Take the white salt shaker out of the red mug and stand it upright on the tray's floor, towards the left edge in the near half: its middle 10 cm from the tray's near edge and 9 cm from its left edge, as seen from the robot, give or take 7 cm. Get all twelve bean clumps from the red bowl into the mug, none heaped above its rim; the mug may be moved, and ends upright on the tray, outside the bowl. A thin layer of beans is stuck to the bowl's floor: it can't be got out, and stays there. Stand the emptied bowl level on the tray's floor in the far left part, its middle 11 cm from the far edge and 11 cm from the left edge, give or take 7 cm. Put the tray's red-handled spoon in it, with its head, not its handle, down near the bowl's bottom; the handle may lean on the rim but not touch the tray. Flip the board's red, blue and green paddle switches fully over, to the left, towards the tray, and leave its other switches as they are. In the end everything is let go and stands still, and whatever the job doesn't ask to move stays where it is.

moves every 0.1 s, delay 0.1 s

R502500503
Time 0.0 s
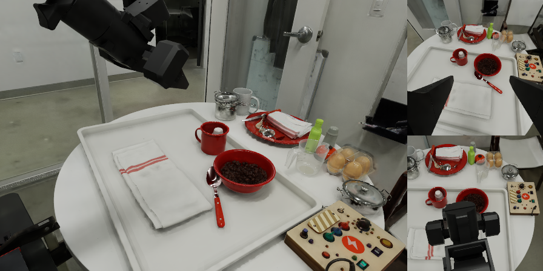C530 R492534364555565553569501428086

R508501510500500501500
R515504521501499502500
R522507531502499503500
R528513539502499504500
R532519546502499505500
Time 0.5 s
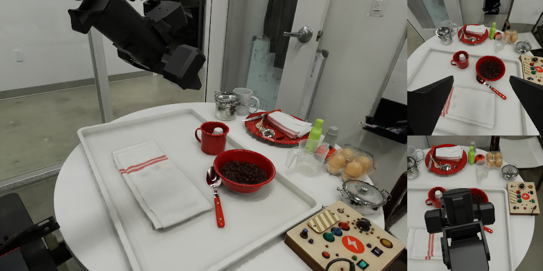C530 R499537373552567554569504428086

R535526551502498506500
R536534554502498506500
R534541554502498506500
R532547552503499506500
R528552548502499506500
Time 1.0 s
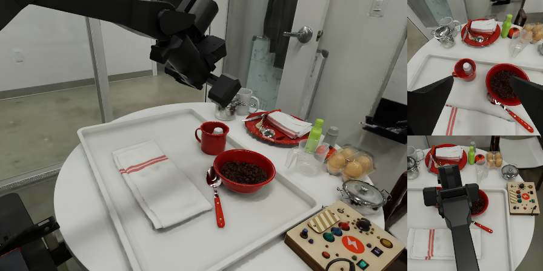C530 R516555399543570556570513430086

R524553542502499506500
R519549535502499505500
R514543528502499504500
R510533520501499503500
R506520511
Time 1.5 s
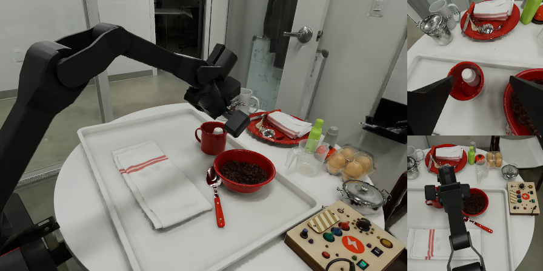C530 R525581416536573559569522431086

R502507505
R501499502
R501498501
hold
R501498500
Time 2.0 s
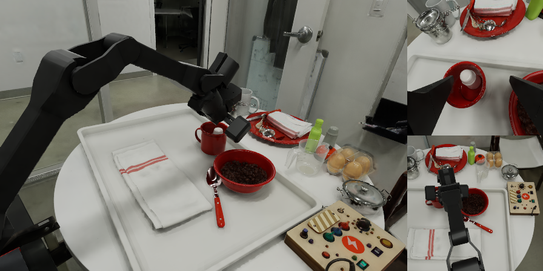C530 R526585418535573559569522431086

hold
hold
R501502500500500500460
R500502501500500500460
R501504500500500500460
R500504502500500500473
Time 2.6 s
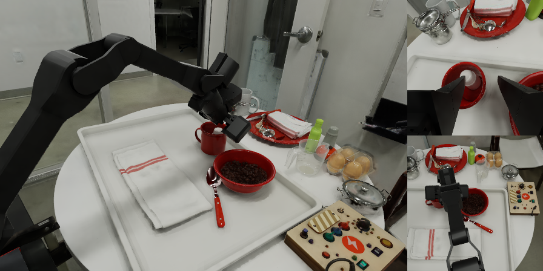C530 R526585418535573559569522431039

R500505501500500500495
R501504501
R501504502
R501504502
R501508502
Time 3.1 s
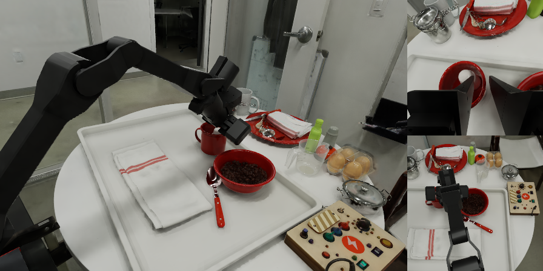C530 R526587419535573559569523432023

R502512501
R501510501
R500509501
R502509501
R502509502
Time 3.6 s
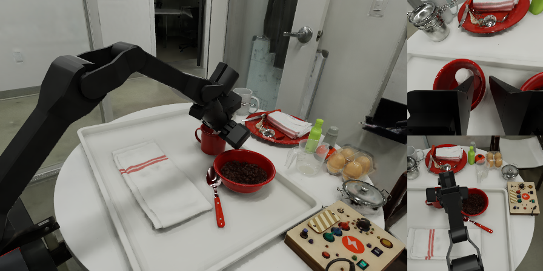C530 R527591420535573559569523432023

R500509501
R500505501
R501502500500500500477
R500502500500500500477
R500500500500500500492
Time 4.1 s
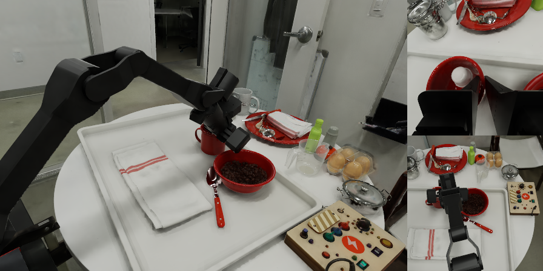C530 R527594420535573559569523432006

hold
R500486500
R499472499
R500478500
R501489501
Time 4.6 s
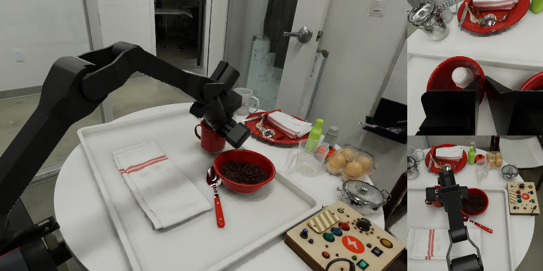C530 R527590420534574558569522431005

hold
hold
hold
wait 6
R497500498
R488500493500499500496
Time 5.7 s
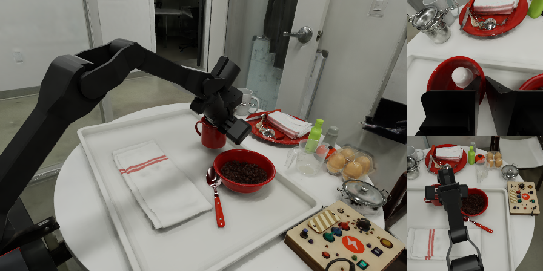C530 R527587420535573559569523431005

R476503487499498500496
R467506481498497500496
R465507478498497500496
R469507479499497500496
R480505485
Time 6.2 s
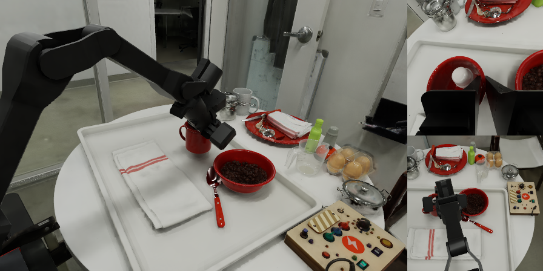C530 R514588412532574559572522434005

R491503493
R498500499
hold
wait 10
R500506500
R500512500
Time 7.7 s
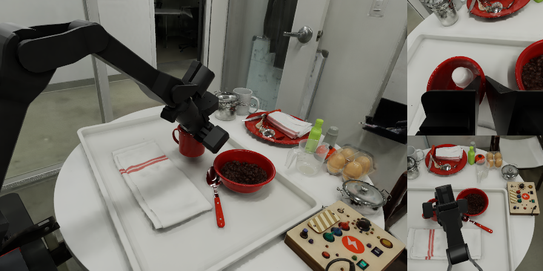C530 R510589409532574559572521434005

R500517500
R500512500
R500506500
R500504500
R499503500500500500518
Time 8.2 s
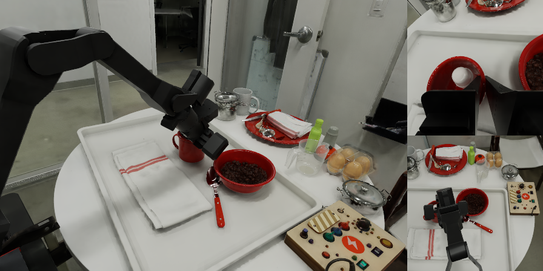C530 R510594409532574559572521434005

R500502500500500500518
R500501500499500500516
R500501499
R499488496
R496475494
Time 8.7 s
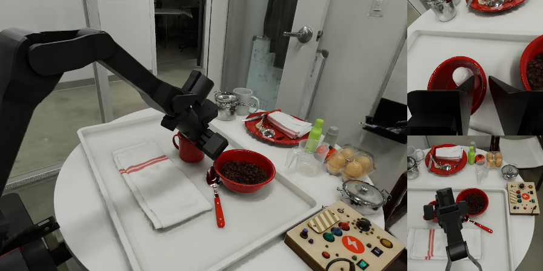C530 R510593409532574559573521435021

R493475501493497500520
R490483507487494500520
R488487510483492501508
R487488510482492501500
R489487508482493500500
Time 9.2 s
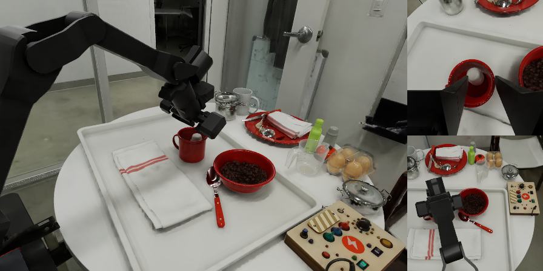C530 R506584412526584548578511438040

R488489508482493500500
R493493505490495500500
R497498501497498500500
R501502499
hold
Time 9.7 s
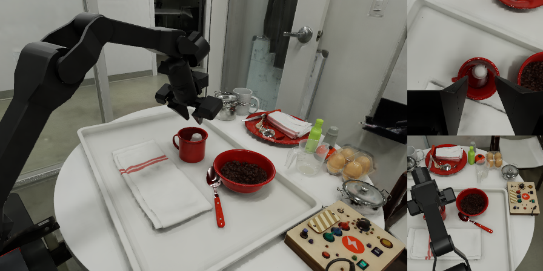C530 R503580414523591534583500444040

hold
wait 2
R501506501498500501500
R502512502496500502500
R502515502496500503500
R501512501497501502500
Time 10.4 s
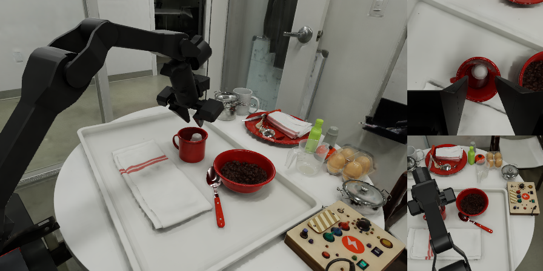C530 R503583414521593531583500444040

R502510502497500501500
R502512502497500502500
R503514502496500503500
R502511501497500502500
R502510502
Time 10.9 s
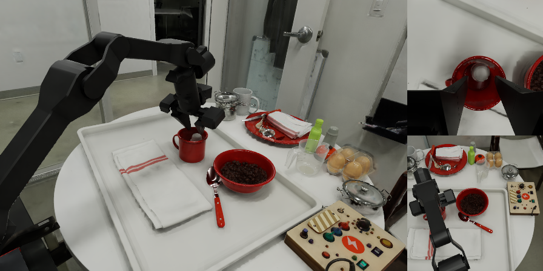C530 R504589415517595526583500444040

R503511504
R502514505
R502510502
R501505501
R501504501
